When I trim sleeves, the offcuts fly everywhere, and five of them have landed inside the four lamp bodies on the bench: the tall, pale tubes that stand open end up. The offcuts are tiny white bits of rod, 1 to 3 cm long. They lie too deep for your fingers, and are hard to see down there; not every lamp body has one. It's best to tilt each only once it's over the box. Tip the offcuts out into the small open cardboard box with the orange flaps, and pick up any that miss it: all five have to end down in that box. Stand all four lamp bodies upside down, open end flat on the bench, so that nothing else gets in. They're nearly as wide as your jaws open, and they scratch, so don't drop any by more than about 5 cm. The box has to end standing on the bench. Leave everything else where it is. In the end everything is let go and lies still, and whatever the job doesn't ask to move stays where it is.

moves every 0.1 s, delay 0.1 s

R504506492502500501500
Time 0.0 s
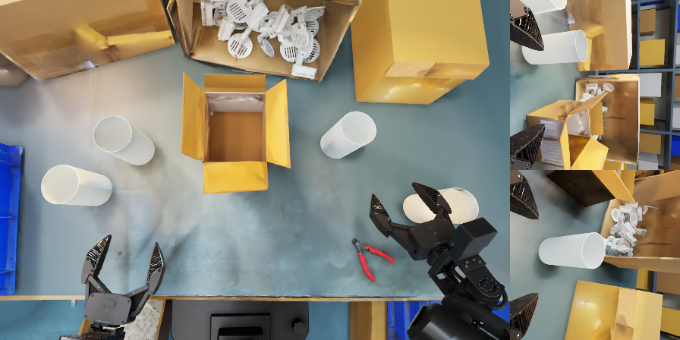C580 R583667271478556580596499527093e571660151 L446664244515522596599498485093e434617102

R507513484504500501500
R512523475503501502500
R514524472503501502500e501473445
R518526470503501502500
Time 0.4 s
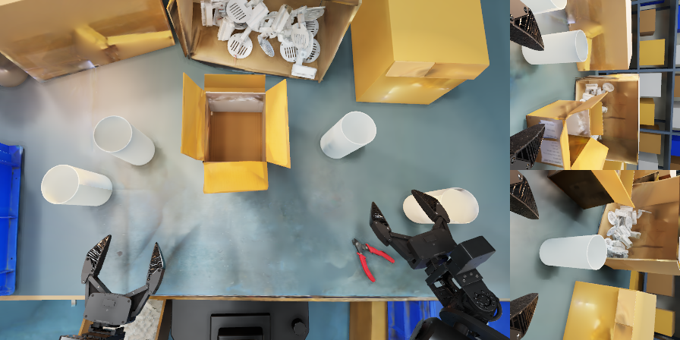C580 R584671266475549583596499529093e566657140 L446664244515522596599498485093e434617102

R518526470503501501500
R517526471503501502500e504472464
R517526471503501502500e505475472
R519526473503501502500
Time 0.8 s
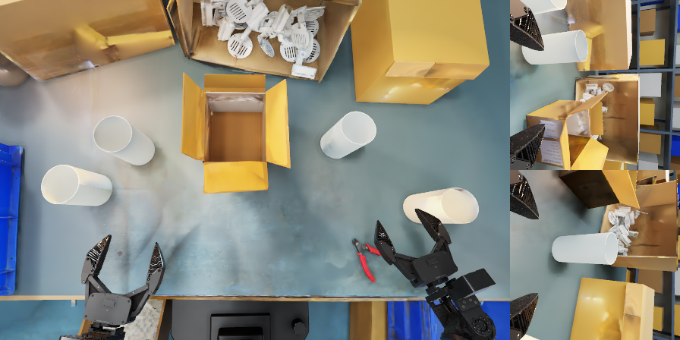C580 R590678256474542587596499529093e567646124 L446664244515522596599498485093e434617102

R519525475503500502500
R521523478504500502500e510490492
R523522479504501502500e517490493
R524524479503500502500
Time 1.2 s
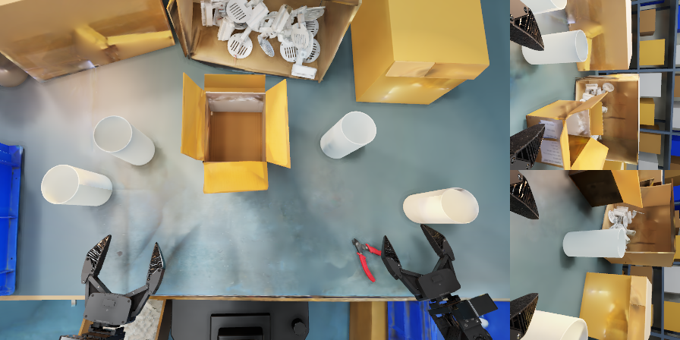C580 R599687247473534590596499529093e569642120 L446664244515522596599498485093e434617102

R523523482504500502500
R528519487505501502500e521501507
R529518490505501502500e527500508
R529521492503500501500
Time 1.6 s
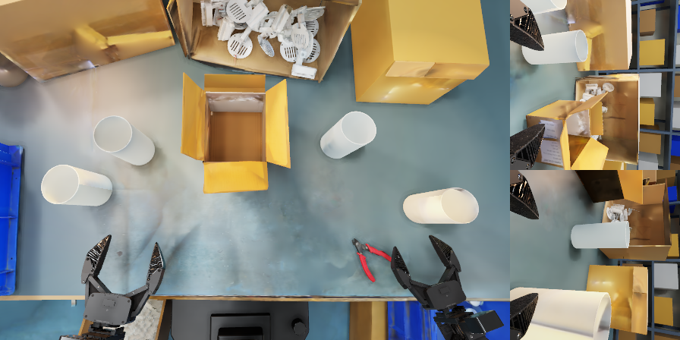C580 R608693241472527592596499529093e575642122 L446664244515522596599498485093e434617102

R528521496503500502500
R530516503505500502500e525511526
R531515507505500502500e528511530
R517511505
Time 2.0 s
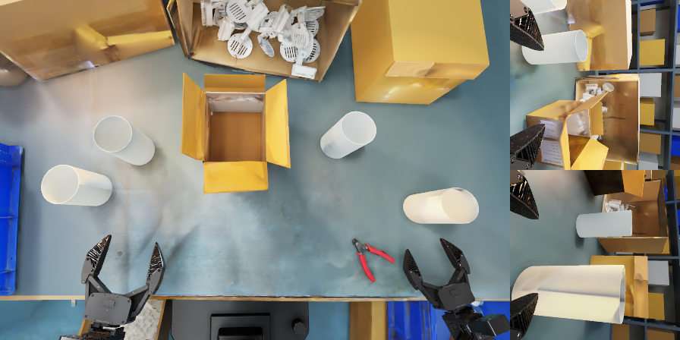C580 R619700240471521593596500529093e584646130 L446664244515522596599498485093e434617102

R514509508502499501500
R516508508
R518508510503500501500
R511504506
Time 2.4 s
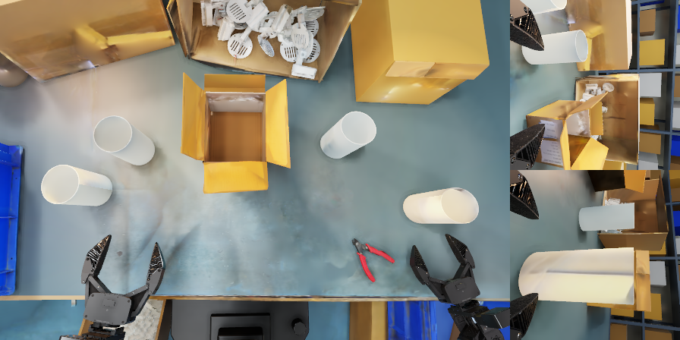C580 R626704242469518593595500531093e589649139 L446664244515522596599498485093e434617102

R509504506
R508503506501499500500
R508503506
R507503506501500501500
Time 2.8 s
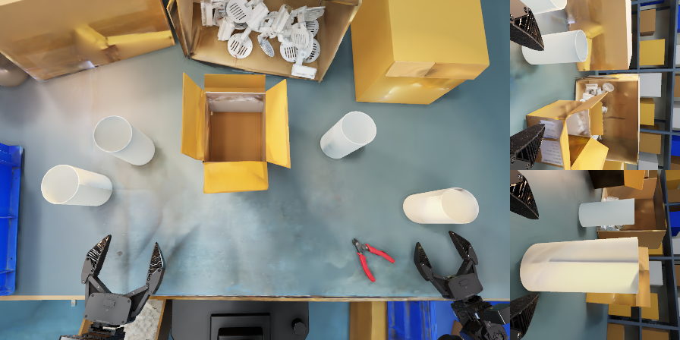C580 R630706245469516594595500532093e592651146 L446664244515522596599498485093e434617102

R506503504
R505502504502500500500
R506502504
R506502505
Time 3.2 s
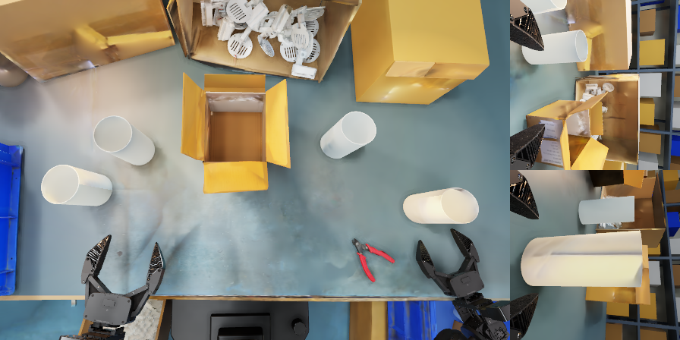C580 R632707246468515594595500532093e594652151 L446664244515522596599498485093e434617102

R505501504
R502500502
hold
hold
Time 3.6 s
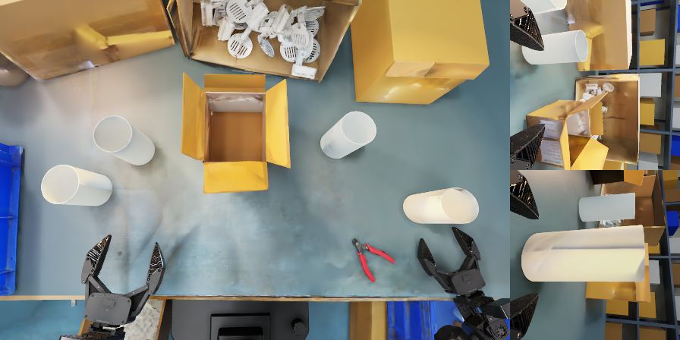C580 R633708247469514594595500532093e595653154 L446664244515522596599498485093e434617102

hold
R497500512501496501500
R494500525501491501500
R493500531501494500500
R493501527
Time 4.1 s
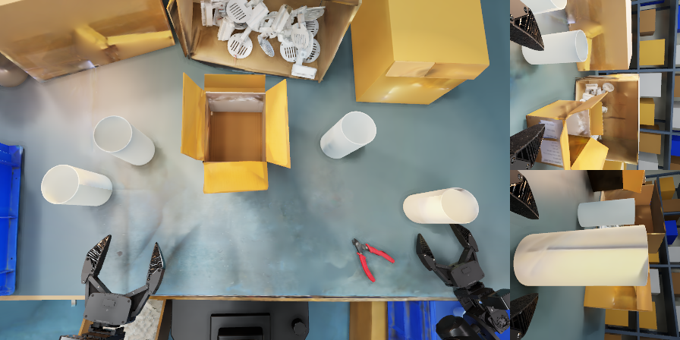C580 R631708252462514591592500538093e597653160 L446664244515522596599498485093e434617102

R490505521
R489504522
R490503523
R490504522
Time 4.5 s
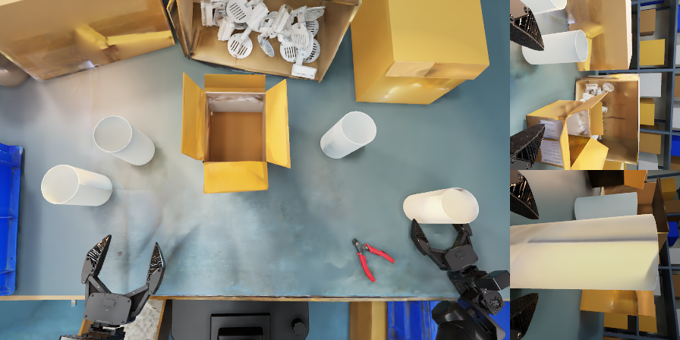C580 R628709263462514591592500539093e597654166 L446664244515522596599498485093e434617102

R492503518
R493503513
R496502506500500500493
R498502502500500500493
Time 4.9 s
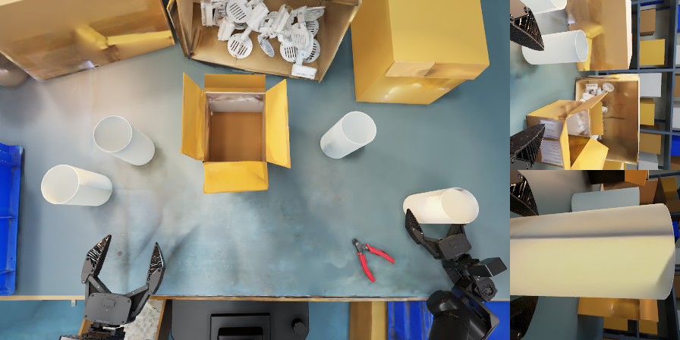C580 R625710268461513591592500539092e596655169 L446664244515522596599498485093e434617102

R499501500499500500486
R499501500499500501486
R499500500500500500486
R499500500500500500493
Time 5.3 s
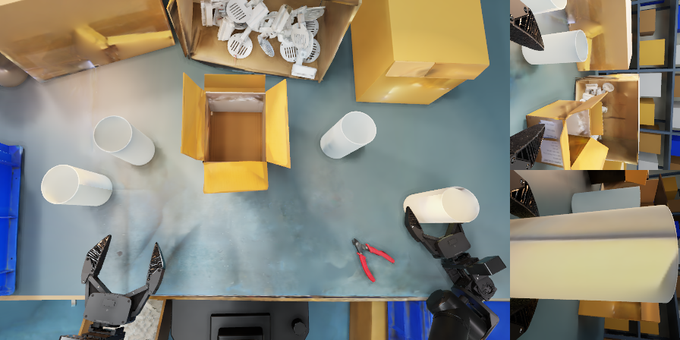C580 R625710268461514591592500539087e596655169 L446664244515522596599498485093e434617102

R500501500500500500493
R499487501500500500493
R497473502
R488458506501498499490
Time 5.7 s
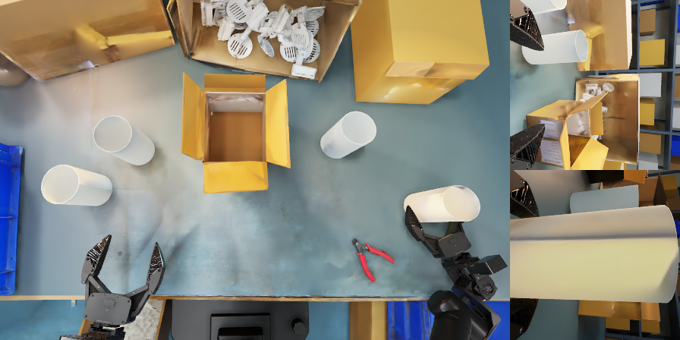C580 R625705269462514591592501539087e596654164 L446664244515522596599498485093e434617102

R479454512501497500490
R471453517502495499490e496495475
R469454519502495499490e497496483
R469455521502496500490
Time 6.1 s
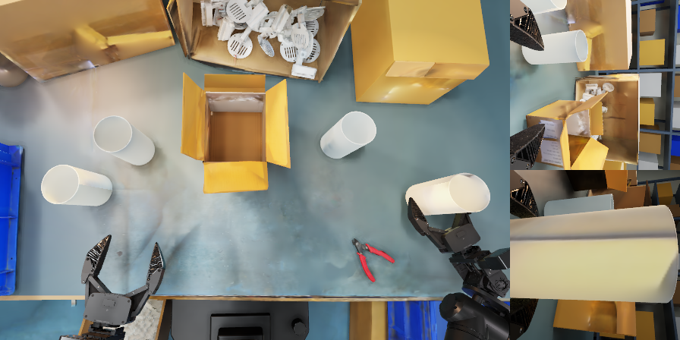C580 R616691274458514590591501542087e596652153 L446664244515522596599498485093e434617102

R468457522502495500490
R466459522501495499490
R465461523501495499490
R468467520502495499490
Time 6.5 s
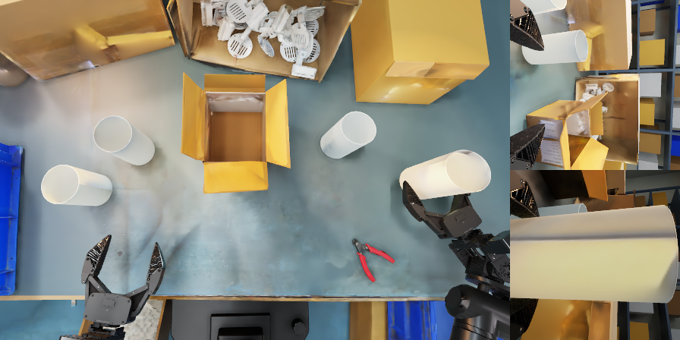C580 R604675283453514587588501547087e597651150 L446664244515522596599498485093e434617102

R474473518502496500490
R485483510
R494491504
R500498501
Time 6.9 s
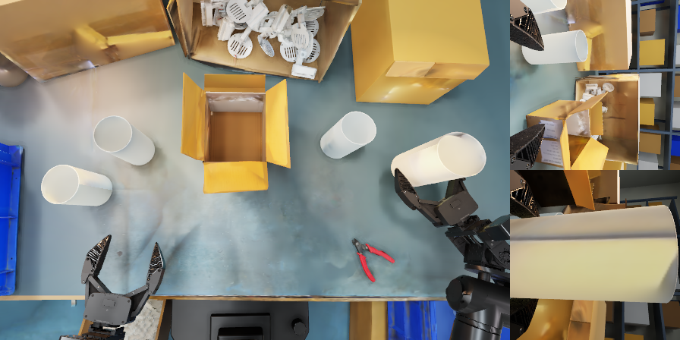C580 R595667288450512585586500551087e599650152 L446664244515522596599498485093e434617102

hold
R500498501
R500498501
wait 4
R491493506500498500490
R482486512
R475480516501497499490
R473481516501496500490
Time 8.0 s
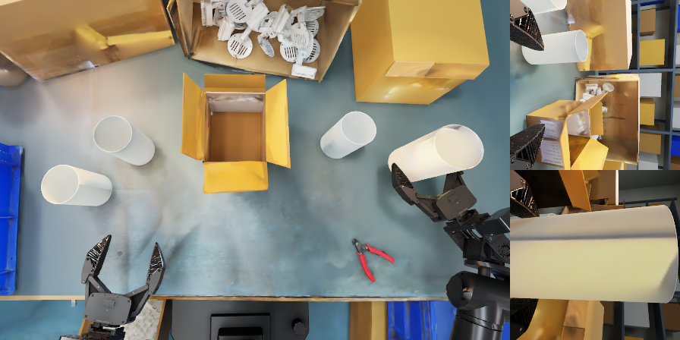C580 R591664292448513585585500552087e600650154 L446664244515522596599498485093e434617102

R473482517501496500490
R473483518500496500490
R472485518500496500490
R472486518501497500490
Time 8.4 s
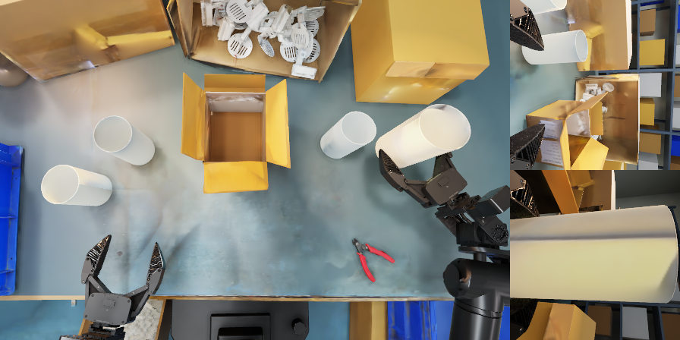C580 R581658299444513582583501556087e601650160 L446664244515522596599498485093e434617102

R472489518501497500490
R471490519501496500490
R471491520501496500490e494506525
R472493520500497500490e492507525
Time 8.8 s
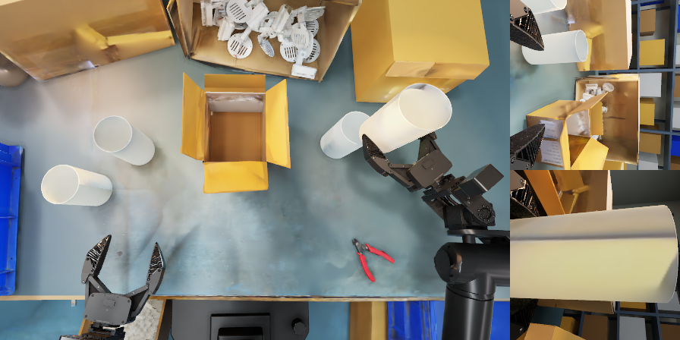C580 R570654306440512579580500560087e601651168 L446664244515522596599498485093e434617102

R472493520500497500490
R472493520501497500490
R471494520501497500490
R471496520500497501490
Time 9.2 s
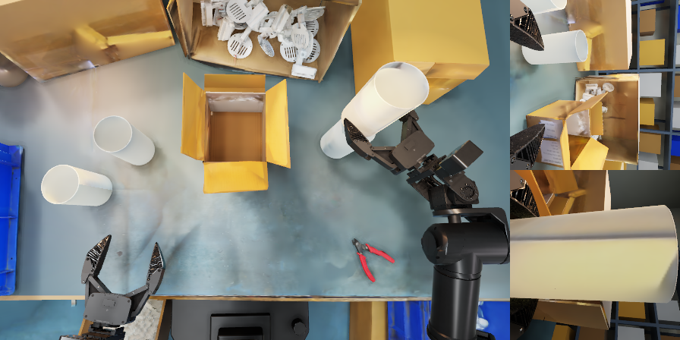C580 R557651314437512577577500564087e598653179 L446664244515522596599498485093e434617102

R471495521500497501490
R472495521500497500490
R471494520501497500490
R471494520501497500490
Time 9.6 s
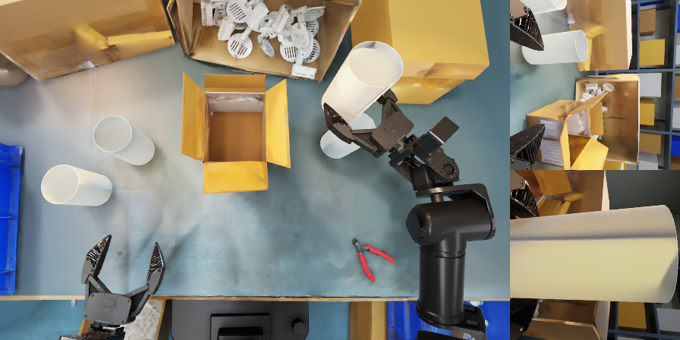C580 R547649321434512574575500566087e596654188 L446664244515522596599498485093e434617102

R471495520500497501490
R472494521500497501490
R471495521500497500490
R471494521500497500490
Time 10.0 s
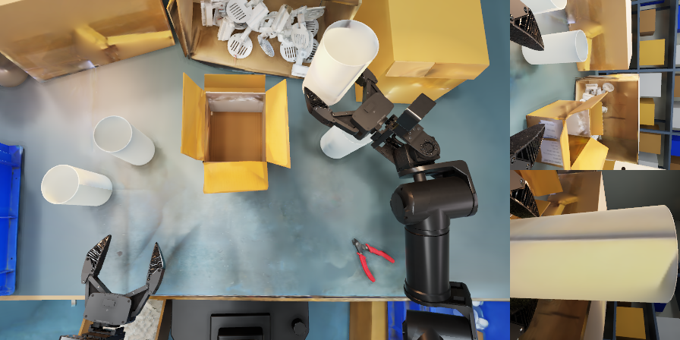C580 R536647329431511572572500569087e591653198 L446664244515522596599498485093e434617102

R471493521500497500490e481497527
R472493521500497500490e480495526
R471492520501497501490
R471493520501497501490
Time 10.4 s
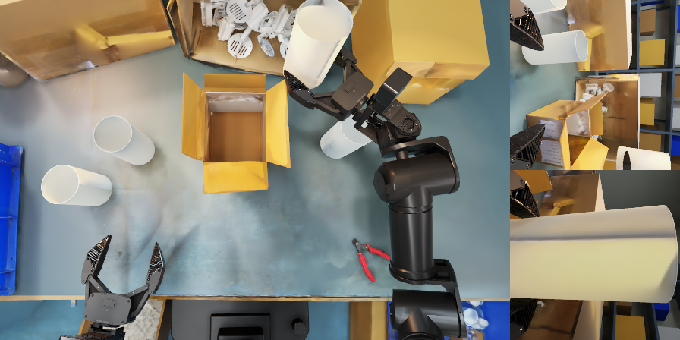C580 R525645337428511569569500572087e584651209 L446664244515522596599498485093e434617102

R470493520500496500490
R471492520500496500490
R474490519501497500490
R476493517500497500490
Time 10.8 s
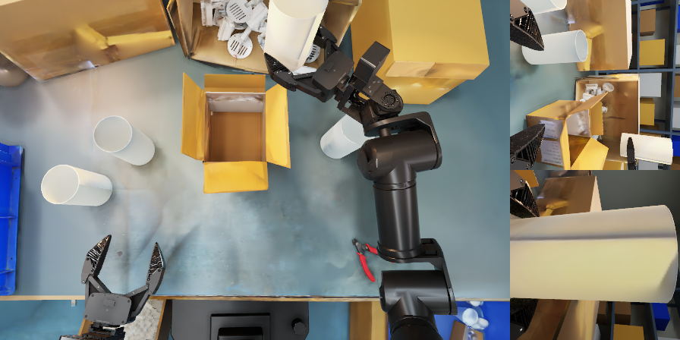C580 R514643345425511566566500575087e578647218 L446664244515522596599498485093e434617102

R485496510517496485490e506487513
R494497503536495470490e518488506
R499507498541494463490
R498510498539494463490
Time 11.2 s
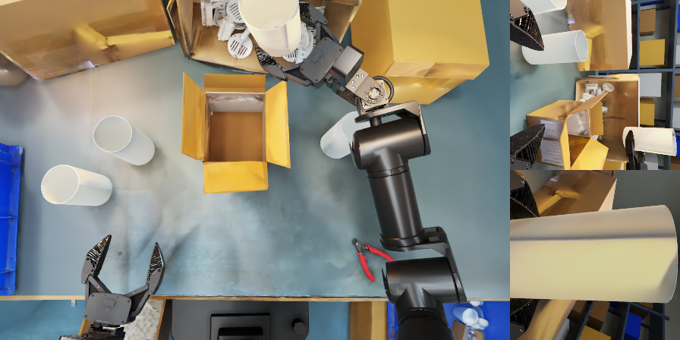C580 R509639349424509565556457571087e580642223 L446664244515522596599498485093e434617102

R500506501540494463490
R501503501541494463490
R502503502540495464490
R501502501541495464490
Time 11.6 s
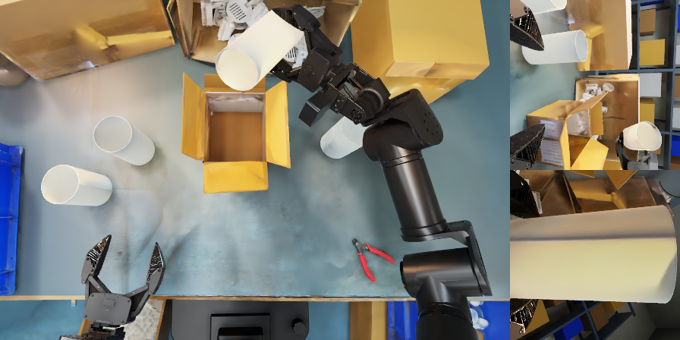C580 R509641349424510565506403522087e586634228 L446664244515522596599498485093e434617102

R499490499530496474490
R495479496519496484490
R493472495517497488490
R493474495517498489490
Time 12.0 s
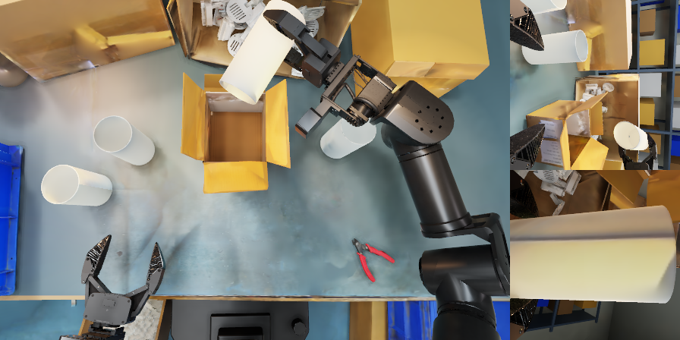C580 R508637348424510564478403490087e591629229 L446664244515522596599498485093e434617102

R492476492517498489490
R491477491517498489490
R491479489517499489490e506501495
R490481488517499488490e506502495
